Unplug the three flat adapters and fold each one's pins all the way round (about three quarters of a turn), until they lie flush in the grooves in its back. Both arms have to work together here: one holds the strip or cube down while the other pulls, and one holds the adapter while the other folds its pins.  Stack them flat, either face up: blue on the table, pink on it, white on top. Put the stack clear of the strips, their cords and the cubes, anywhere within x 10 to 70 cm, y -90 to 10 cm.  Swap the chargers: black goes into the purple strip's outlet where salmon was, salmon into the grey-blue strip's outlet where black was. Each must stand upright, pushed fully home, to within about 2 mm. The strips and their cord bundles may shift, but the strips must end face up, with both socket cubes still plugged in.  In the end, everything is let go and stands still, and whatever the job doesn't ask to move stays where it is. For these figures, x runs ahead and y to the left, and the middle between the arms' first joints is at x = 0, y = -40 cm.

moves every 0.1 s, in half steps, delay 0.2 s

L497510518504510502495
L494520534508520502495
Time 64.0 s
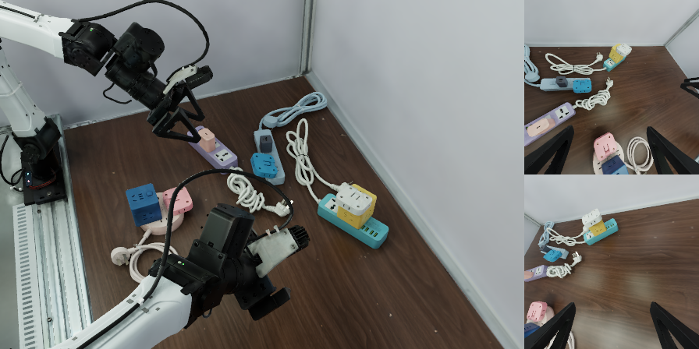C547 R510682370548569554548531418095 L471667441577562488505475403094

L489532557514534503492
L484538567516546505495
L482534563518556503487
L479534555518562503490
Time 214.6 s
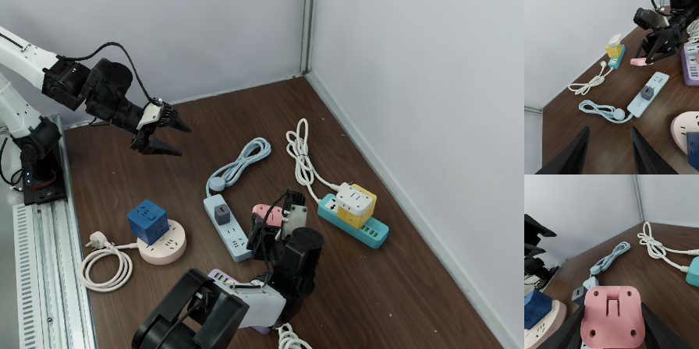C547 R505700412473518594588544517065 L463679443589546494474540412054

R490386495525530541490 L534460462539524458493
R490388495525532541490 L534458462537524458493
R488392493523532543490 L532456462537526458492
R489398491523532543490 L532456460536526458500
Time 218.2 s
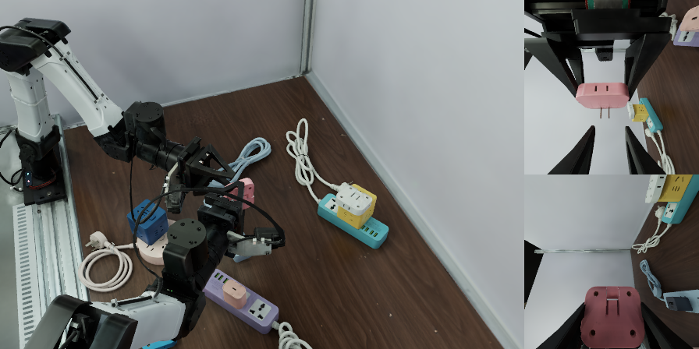C547 R497671398539500592499600500065 L487673408587501450499600499040

hold
hold
hold
hold
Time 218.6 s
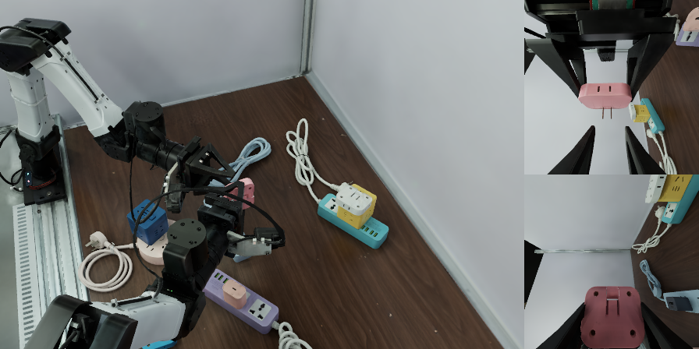C547 R497671398539500592499600500065 L487672408587500450500600499040

L510500495
L517498491
L527494486500500502494
L529494486500500504494
L527500486500502506494
L525508486502502506500
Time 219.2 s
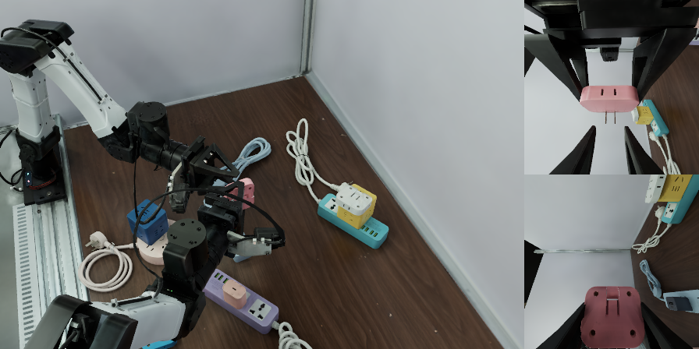C547 R497671398539500592499600500065 L490670407587498450501600498036

L517514489502502508500
L510512493502500506500
L502512498502500506500
L500512498502500506500
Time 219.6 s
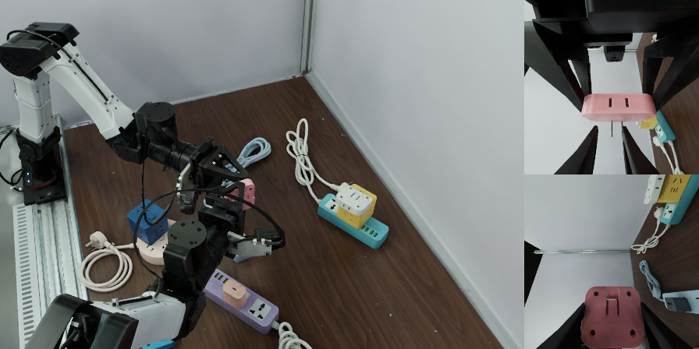C547 R497671398539500592499600500065 L494669405586498450501600497033

L500512498502500506467
L500512498502500506467
L500504498500500502482
L500500498500500502487
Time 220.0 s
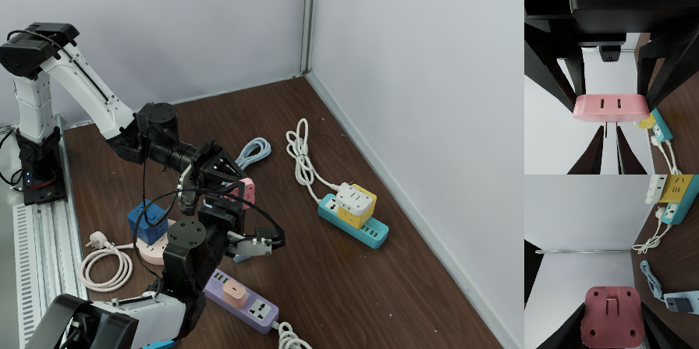C547 R497671398539499592500600501065 L494671405586500450499600498016

L500500498500500502487
L500500498500500502487
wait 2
R481502491498482500490 L482500493500516500490
R463502482498466500490 L465500486500532500490
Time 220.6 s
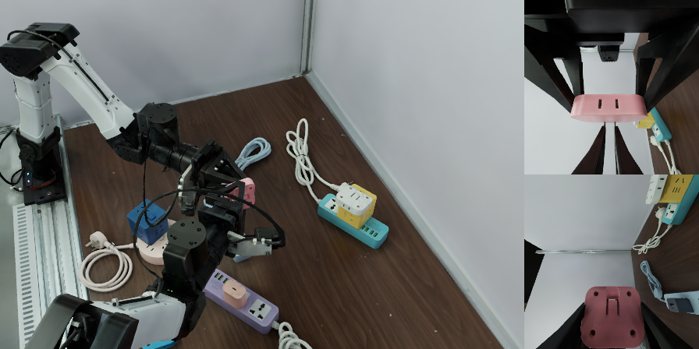C547 R497671398540499592500600501065 L494671405586500450499600498013

R442502473498450500490 L445500477500548500490
R420504465498440500490 L426500466500562500490
R409500461500436498490 L411496461502568498490
R403498460500434498490 L405494460502570498490
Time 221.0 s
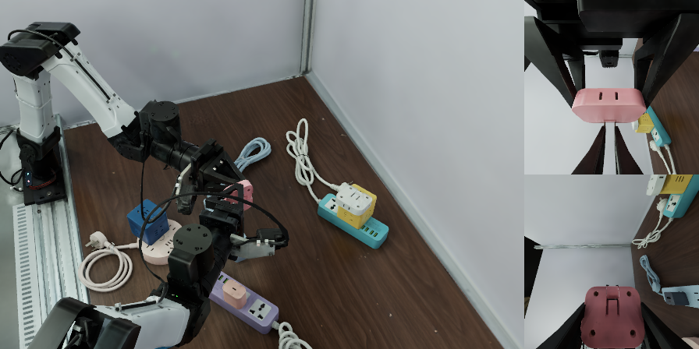C547 R495671397530500596498600500065 L492671404582501442497600498013

R399500458500432496490 L399496458502570496490
R393502456500430498490 L395498456502572498490
R389504455500428498490 L391498457502572498490
R385504455500428498490 L387500455500572498490
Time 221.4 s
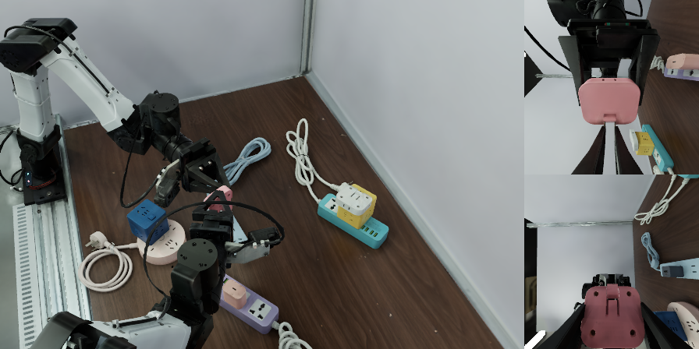C547 R486670393505500600497600501065 L484671401564500423496600497013

R383506453500428498490 L383502453500574498490
R379506451500426498490 L379502449500574498490
R379506451500426498490 L379502447500574498490
R379506451498426498490 L379502447500574500490
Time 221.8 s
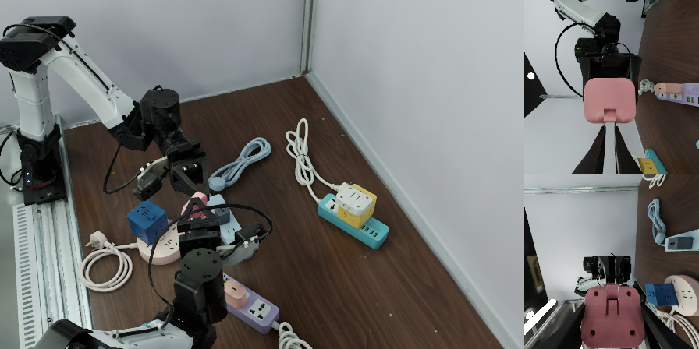C547 R476670389478499598497600501065 L474670397541499409496600498013

R381508451498428500490 L381502447500574500490
R387508453498430500490 L387502447500572500490
R395508456498434500490 L395502450500568502490
R407508462496438500490 L407504454500566502490
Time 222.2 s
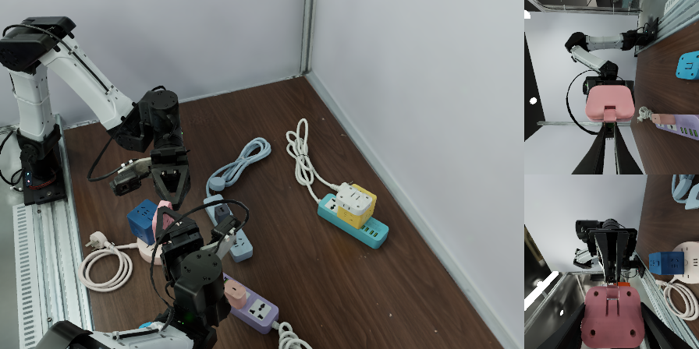C547 R461669385447498585497600501065 L461669391510498401497600498013

R418508469496440502490 L417504461502562502490
R426508474496442502490 L424504465502560502490
R449510485496460502490 L449506477502540504490
R469510492494478504490 L471506488502522504490
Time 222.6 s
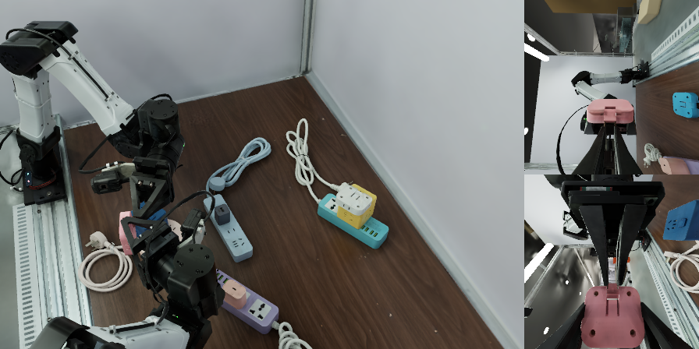C547 R446669379423498564498600502065 L448669385477498403497600498013

R488510499492494504490 L490506497502508504490
R498508502492500504490 L500506502
R498508504492502504490 L502506502500500504519
R498508504492502504490 L502506502500500504519
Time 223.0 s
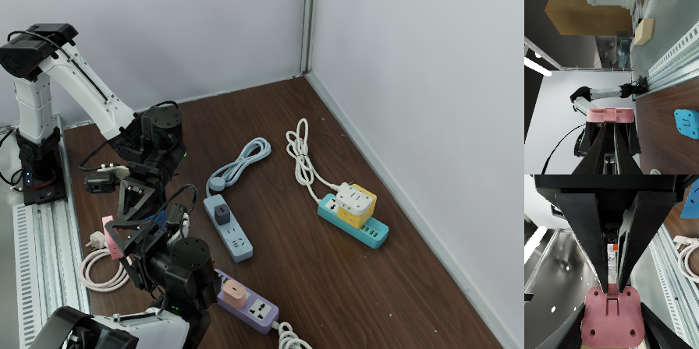C547 R441669377415497552498600502065 L443669382464498407497600499013

R498508504492502504490 L502506502500500504518
R500506504494502502490 L500508502
L500510502
L498508502
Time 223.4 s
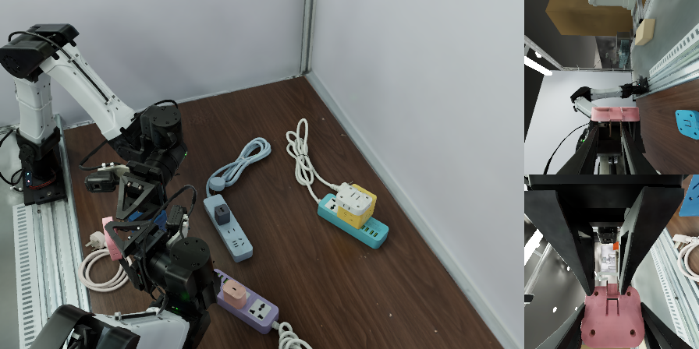C547 R440670377415498552497600500065 L443668382464497407496600499031

L498508502
R510496505502510500490 L503506520500484500508
R521496509502518498490 L510504535500468500508
R529494510504526498490 L509502548500452500505
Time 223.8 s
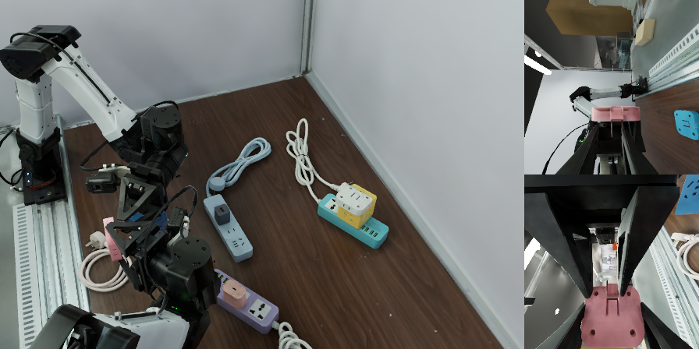C547 R441671378415498553496600497065 L444669382464497407495600499032

R535494508504528498490 L515484551500446494500
R528492502506524498490 L512472537497456490500
R528490500506522496490 L520476527497456490500
R528490500506522496490 L523488523500458494500
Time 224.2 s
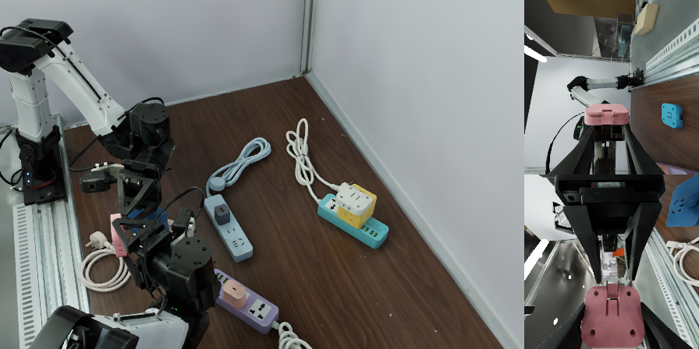C547 R443672380420498560495600496065 L442672388480498402492600500039

R528490498506522496490 L523496523500456498500
R528490498508520496490 L525488521500458496500
R526492496506520496490 L529486518500460494500
R526492498508518496490 L529486516500462494500
